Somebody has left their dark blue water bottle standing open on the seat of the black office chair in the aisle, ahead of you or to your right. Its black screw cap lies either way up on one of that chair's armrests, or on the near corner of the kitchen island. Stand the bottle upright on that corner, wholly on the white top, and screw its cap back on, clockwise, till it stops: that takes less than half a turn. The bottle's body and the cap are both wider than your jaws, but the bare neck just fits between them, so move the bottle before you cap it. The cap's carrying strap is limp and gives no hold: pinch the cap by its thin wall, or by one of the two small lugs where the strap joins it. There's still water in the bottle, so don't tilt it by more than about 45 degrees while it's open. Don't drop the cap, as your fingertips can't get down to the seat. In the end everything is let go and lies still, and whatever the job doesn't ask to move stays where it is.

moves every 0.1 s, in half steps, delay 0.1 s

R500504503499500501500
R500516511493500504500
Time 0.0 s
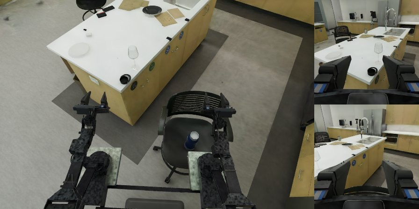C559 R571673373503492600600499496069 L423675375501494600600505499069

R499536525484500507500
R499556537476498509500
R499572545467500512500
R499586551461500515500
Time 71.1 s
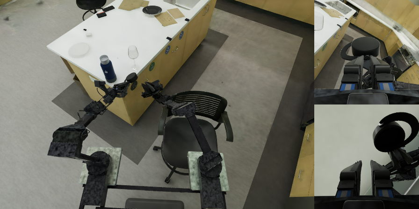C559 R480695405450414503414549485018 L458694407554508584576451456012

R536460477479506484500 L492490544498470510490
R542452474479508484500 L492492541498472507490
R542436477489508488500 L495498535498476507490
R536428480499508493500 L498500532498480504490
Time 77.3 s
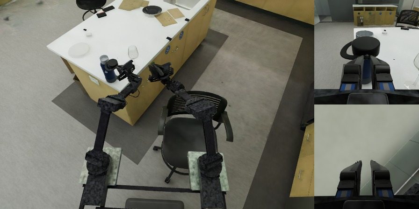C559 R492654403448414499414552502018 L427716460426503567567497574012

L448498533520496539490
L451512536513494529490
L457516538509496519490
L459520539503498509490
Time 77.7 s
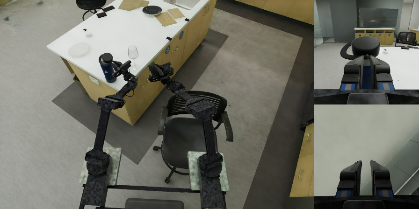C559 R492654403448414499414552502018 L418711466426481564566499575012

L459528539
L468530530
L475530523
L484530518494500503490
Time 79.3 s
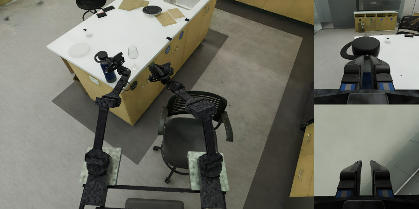C559 R492654403448414499414552502018 L408713475425501566566500575012

L503534500493500496490
L500536500494500497490
L503538500
L500542500
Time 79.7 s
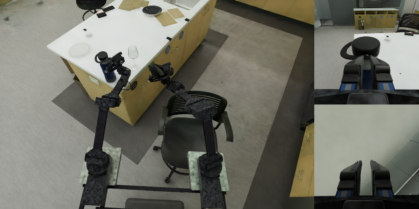C559 R492654403448414499414552502018 L408714475425503566566499575012

L500544500
L500538500
L499532499
L499528499
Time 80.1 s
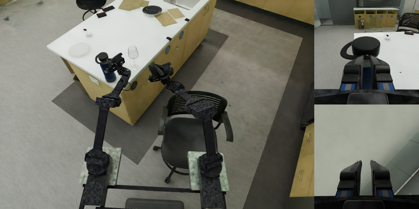C559 R492654403448414499414552502018 L408716475425504566566499575012

L503528500
L499528499
L499528499
L499524499
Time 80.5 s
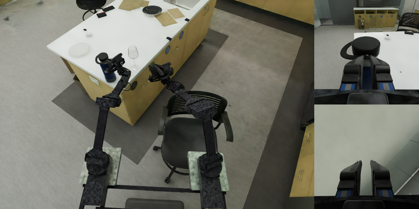C559 R492654403448414499414552502018 L408717475425504566566499575012

L503518500
L501510499
L501506499
L501506499
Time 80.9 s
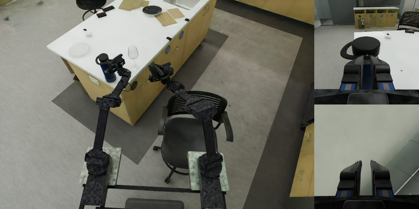C559 R492654403448414499414552502018 L408719475425504566566500575012

L501508499
L501506499
L501506499
L501504499
L501504499
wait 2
L503502500499500499514
L500496503500500500511
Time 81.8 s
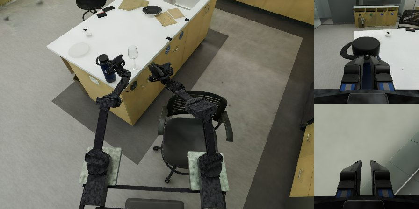C559 R492654403448414499414552502018 L408721475425505566566501575012

L500494503501500501508
L500490503
L500488503
L500488503
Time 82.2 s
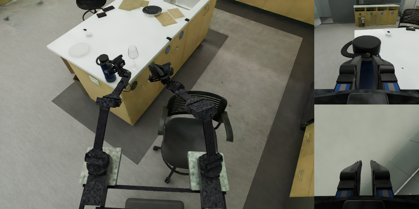C559 R492654403448414499414552502018 L408721475425506565566501575022

L492484497496506493500
L482482490486512485500
L481478488490524487500
L476470487499530493500
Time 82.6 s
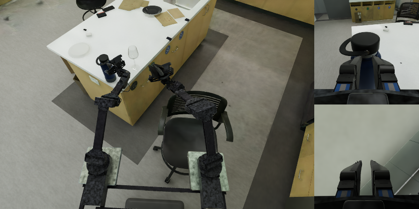C559 R492654403448414499414552502018 L408722475429512569570503571022

L478478488500536497500
L482482490500538500500
L486482491500540500500
L485484490500540500500
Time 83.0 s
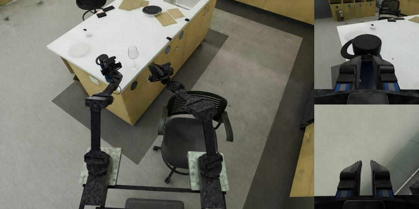C559 R492654403448414499414552502018 L405721474446514583584501554022

L483484491501540501500
L483484491500538503500
L482484492500538503500
L483486491500538503500
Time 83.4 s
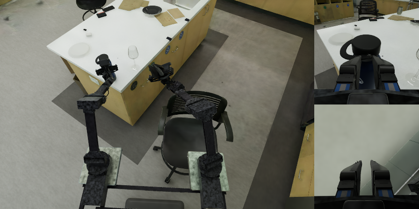C559 R492654403448414499414552502018 L404721474469514594595499532022

L485486493501540504500
L485486493500540506500
L490486493498526507500
L493486493498512507500
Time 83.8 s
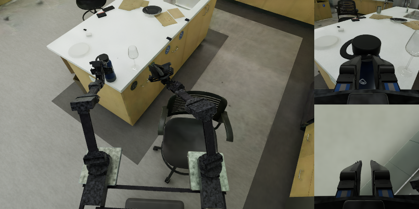C559 R492654403448414499414552502018 L401721473491514599600499509022

L499484496
L502482496
L500480497
L500482497
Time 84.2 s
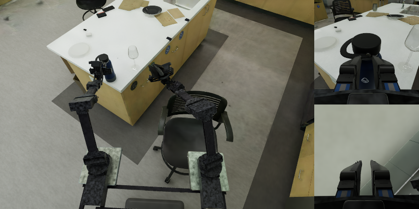C559 R492654403448414499414552502018 L401722473495515599600502505022

L500484497
L500490497
L500496497
hold
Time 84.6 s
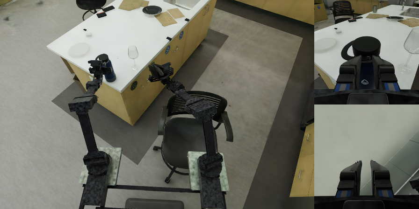C559 R492654403448414499414552502018 L401719473494514599600501505022

hold
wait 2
L494506500
L487514501
L486514502501514501500
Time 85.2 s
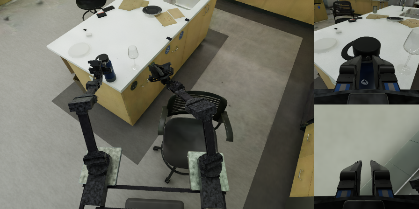C559 R492654403448414499414552502018 L401719473495514599600500505022

L480516502500526500500
L474518502498534504500
L473522504498536507500
L477524505498538507500
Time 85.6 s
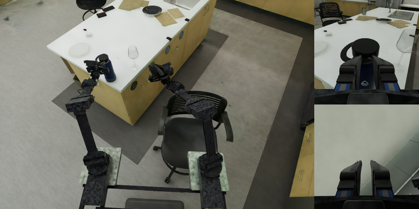C559 R492654403448414499414552502018 L400718472511512599599498490022

L481526507498540507500
L483524508497540506500
L480524508497538506500
L480524508500538506500
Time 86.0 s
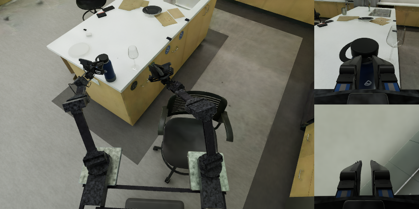C559 R492654403448414499414552502018 L399719473535513593594499465022

L480522508498538504500
L481522507498538504500
L483522508500538503500
L483522508500524503500
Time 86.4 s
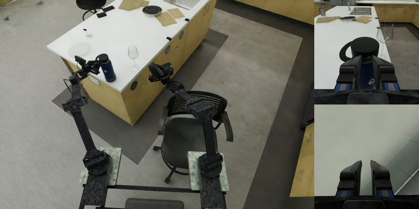C559 R492654403448414499414552502018 L397719474556514582583499444022

L484520507500510503500
L487514507
L489512505
L487514504
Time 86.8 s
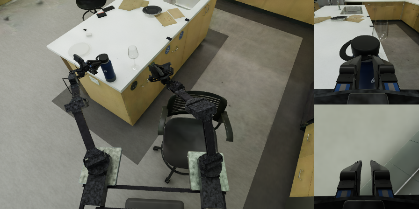C559 R492654403448414499414552502018 L396720475562515577578500437022

L487512504
L490514504
L490514504
L491510503
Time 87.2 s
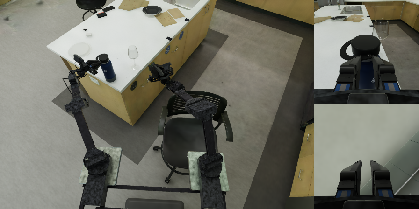C559 R492654403448414499414552502018 L396721475562515577578500437022

L491502503
L493500501
hold
hold
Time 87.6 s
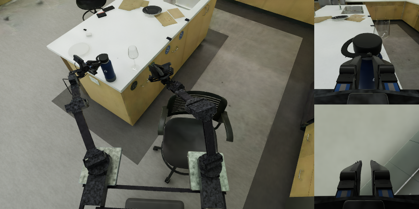C559 R492654403448414499414552502018 L395722475562515577578500437022

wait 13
L497498503500498500500
L493494507500494500500
L487496507500492500500
L487496507500494500500
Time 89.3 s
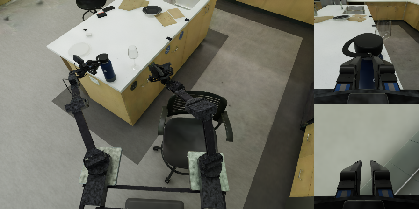C559 R492654403448414499414552502018 L394722476560515579579500439022

L494494503
L499494501
L500498500
hold
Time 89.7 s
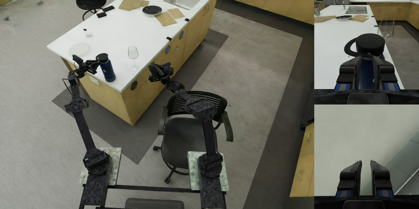C559 R492654403448414499414552502018 L393722476559514580581499441022

L493498493
L488498484
L474494472
L468480464
L462468451
L459464445
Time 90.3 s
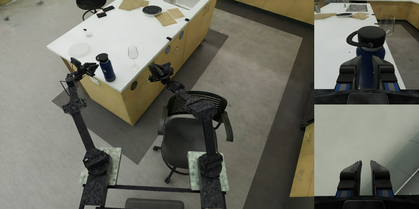C559 R492654403448414499414552502018 L388725472558515580581498441022

L465466448
L478472465
L487474471
L494476473
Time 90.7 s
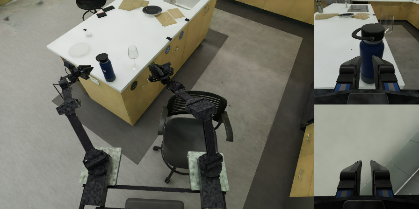C559 R492654403448414499414552502018 L381723464558515580581498442022

L492476472
L489476474
L491478479
L493478481
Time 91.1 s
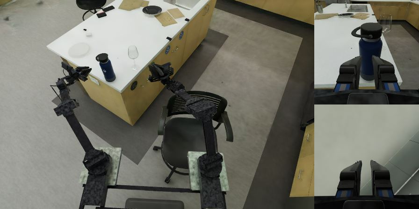C559 R492654403448414499414552502018 L379722461558515580581498441022

L496478482
L496478482
L496480482
L499480487
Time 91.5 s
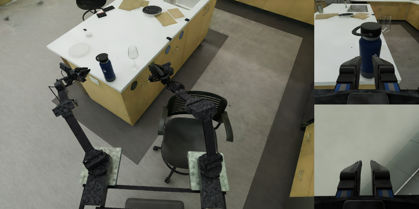C559 R492654403448414499414552502018 L377722458558515580581498441022

L502480493
L503482494
L506482494
L506482494
L504480496
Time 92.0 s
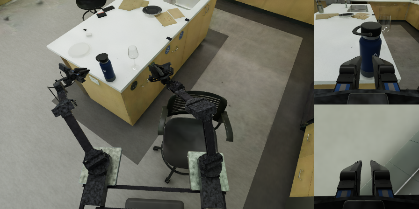C559 R492654403448414499414552502018 L377721457558515580581498441022

L503484497
L503492497
hold
hold
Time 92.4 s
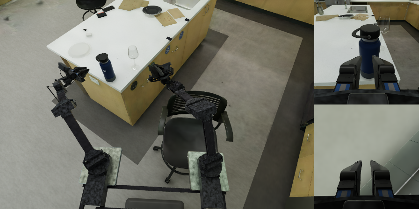C559 R492654403448414499414552502018 L377719457558514580581499441022

hold
hold
hold
hold
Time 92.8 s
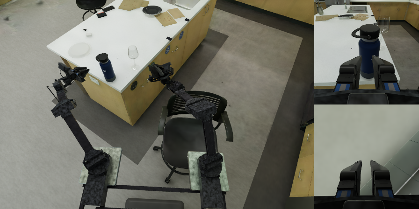C559 R492654403448414499414552502018 L377719457559514580581499441022

hold
hold
hold
hold
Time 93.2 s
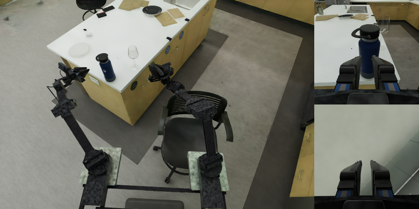C559 R492654403448414499414552502018 L377719457559514580581499441022

hold
hold
hold
hold
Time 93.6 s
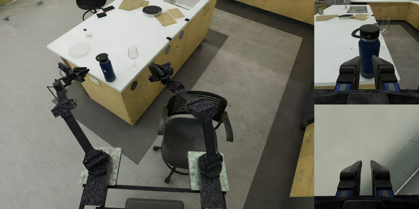C559 R492654403448414499414552502018 L377719457559514580581499441022

done
